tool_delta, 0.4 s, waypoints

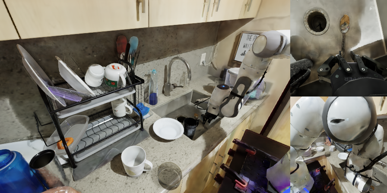R 465 742 833, -4 99 16, 97 0 26, 42. Camera 790, -1 52 86, 100 2 0

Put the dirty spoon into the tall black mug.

R505501501500502500501
